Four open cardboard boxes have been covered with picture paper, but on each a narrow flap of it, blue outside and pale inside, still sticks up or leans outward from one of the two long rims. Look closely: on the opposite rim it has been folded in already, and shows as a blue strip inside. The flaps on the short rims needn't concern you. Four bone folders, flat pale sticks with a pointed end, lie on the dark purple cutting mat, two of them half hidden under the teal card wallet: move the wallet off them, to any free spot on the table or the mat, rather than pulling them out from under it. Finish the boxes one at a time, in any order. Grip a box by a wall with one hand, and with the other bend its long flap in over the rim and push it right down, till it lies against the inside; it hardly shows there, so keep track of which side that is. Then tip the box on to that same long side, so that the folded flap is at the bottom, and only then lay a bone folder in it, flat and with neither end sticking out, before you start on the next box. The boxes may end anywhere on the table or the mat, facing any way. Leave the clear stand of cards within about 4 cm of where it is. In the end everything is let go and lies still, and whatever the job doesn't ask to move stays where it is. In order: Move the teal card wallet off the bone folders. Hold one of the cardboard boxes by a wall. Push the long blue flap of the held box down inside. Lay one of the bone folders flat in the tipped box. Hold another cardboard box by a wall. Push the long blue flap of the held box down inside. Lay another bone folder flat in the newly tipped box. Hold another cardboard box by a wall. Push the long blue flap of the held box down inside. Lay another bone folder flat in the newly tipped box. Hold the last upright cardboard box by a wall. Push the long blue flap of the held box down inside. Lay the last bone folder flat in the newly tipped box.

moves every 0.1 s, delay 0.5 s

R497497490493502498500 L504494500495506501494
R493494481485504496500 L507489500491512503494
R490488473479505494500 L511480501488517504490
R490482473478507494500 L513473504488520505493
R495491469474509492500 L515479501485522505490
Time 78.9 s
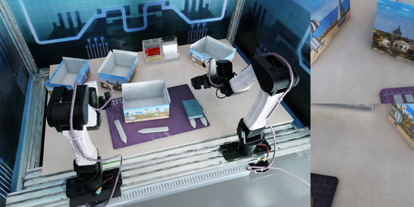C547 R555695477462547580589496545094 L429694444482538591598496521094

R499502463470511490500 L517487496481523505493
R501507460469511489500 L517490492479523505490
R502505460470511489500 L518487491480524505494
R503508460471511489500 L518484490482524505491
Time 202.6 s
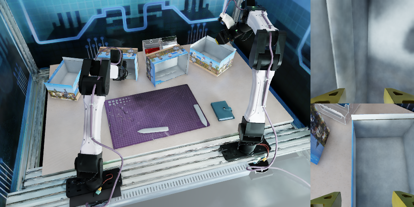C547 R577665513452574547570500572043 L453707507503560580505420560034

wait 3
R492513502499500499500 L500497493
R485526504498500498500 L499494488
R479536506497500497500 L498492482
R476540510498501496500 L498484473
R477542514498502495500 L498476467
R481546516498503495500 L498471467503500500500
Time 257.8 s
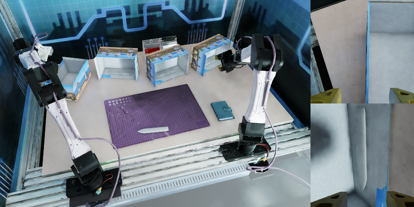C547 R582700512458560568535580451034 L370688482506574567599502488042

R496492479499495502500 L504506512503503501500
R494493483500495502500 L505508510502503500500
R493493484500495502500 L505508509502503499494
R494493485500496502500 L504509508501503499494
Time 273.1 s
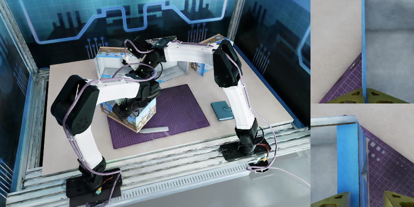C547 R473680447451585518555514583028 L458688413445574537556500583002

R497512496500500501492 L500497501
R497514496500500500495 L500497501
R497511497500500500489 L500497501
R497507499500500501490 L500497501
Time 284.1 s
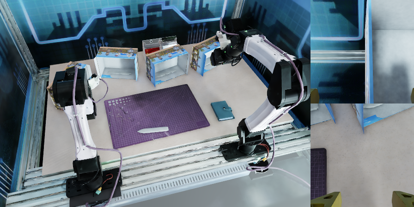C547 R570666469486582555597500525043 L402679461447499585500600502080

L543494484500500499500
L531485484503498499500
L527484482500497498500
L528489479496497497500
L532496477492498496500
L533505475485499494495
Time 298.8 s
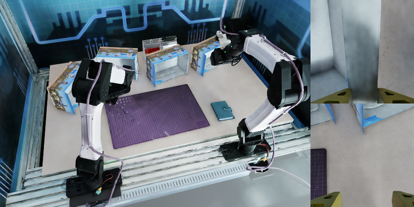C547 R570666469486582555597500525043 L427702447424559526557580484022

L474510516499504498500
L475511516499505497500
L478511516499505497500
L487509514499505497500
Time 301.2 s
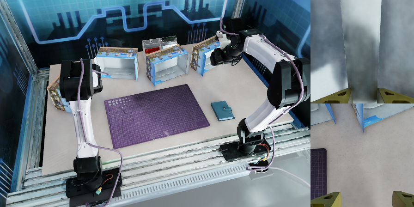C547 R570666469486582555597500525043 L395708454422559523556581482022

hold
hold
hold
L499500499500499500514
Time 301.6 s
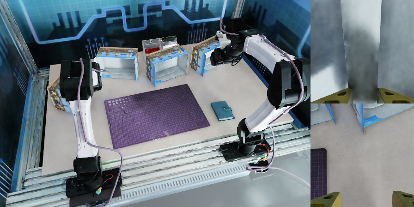C547 R570666469486582555597500525043 L395708457424560526557580483022

L499500499500500500513
L499500499500500500509
hold
hold
hold
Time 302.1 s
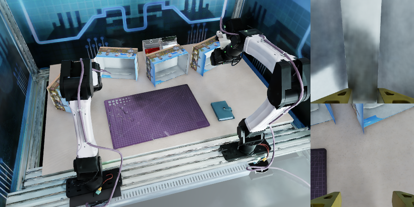C547 R570666469486582555597500525043 L396708457424560526557580483023

hold
hold
hold
hold
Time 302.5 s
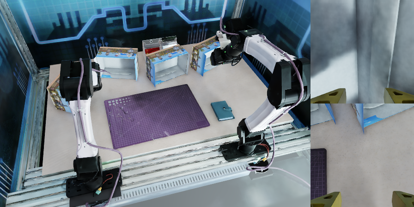C547 R570666469486582555597500525043 L395708457424560526557580483033

L508496496
L516491494
L529485490
L538479485
L532477485
L531474481500497502500
L530475477499495502500
L529476475498495503500
L535472477499496503500
L534468479501496503500
L530465481502496503500
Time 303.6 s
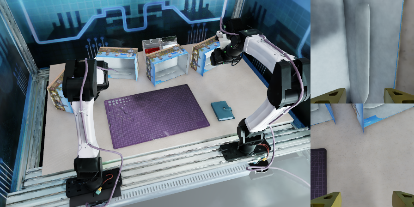C547 R570666469486582555597500525043 L406705457426561529559579482033

L519469484502496503500
L514471484502496504500
L512474485501496504500
L514474486501497504500
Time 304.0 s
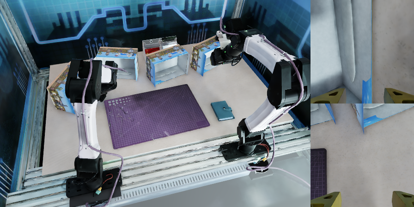C547 R570666469486582555597500525043 L416703452427562526559578480033

L514473489502497504500
L510474489502497504500
L508475489501497504500
L507476488501498504500
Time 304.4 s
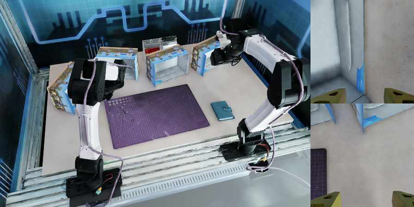C547 R570666469486582555597500525043 L423699450427563526560578481033

L507476489501498504500
L507477489501499504500
L505477491502499504500
L503478492502499504500
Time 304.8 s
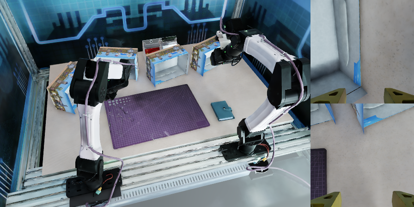C547 R570666469486582555597500525043 L428697449427563526560578482034

L501478492502499504500
L500478493502499504500
L500478494502499504500
L500478494502499504500
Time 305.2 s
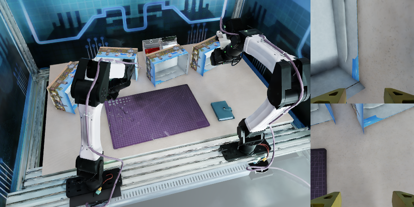C547 R570666469486582555597500525043 L430696448427563525560578482034

L500480495502499504500
L499487496501499503500
L498496496
L498502497
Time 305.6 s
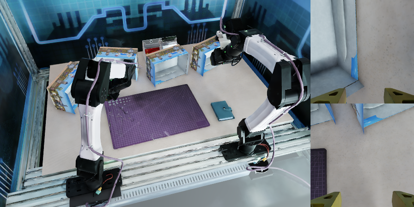C547 R570666469486582555597500525043 L431696447426563525560578482034

L499503498
L500503499
L500503500
L500503500
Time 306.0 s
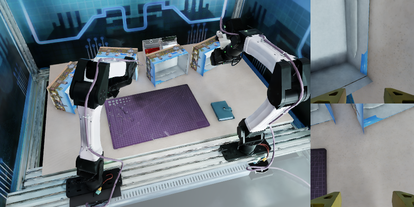C547 R570666469486582555597500525043 L431690447424560526558580485034

L500503500
L500503500
L500503500
L500503500
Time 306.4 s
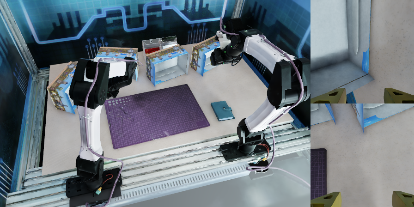C547 R570666469486582555597500525043 L431690446424560526558580484034

L500503500
L500503500
L500503500
L500503500
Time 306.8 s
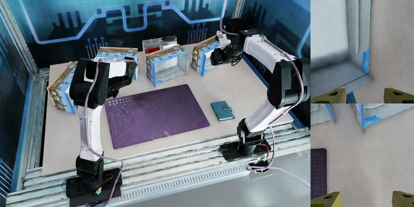C547 R570666469486582555597500525043 L431690446424560525558580484034

L500503500
L500503500
L500503500
L500502500
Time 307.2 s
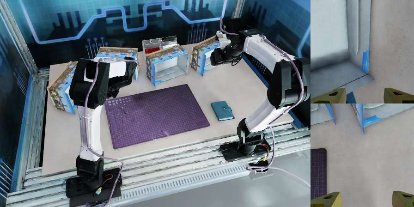C547 R570666469486582555597500525043 L431690446424560525558580484034

L500502500
L500502500
L500502500
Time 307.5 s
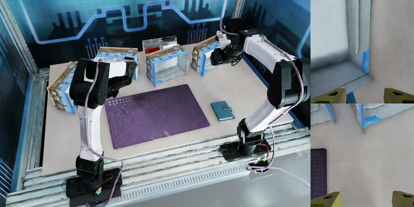C547 R570666469486582555597500525043 L431690446424560525558580484034

L500502500
done
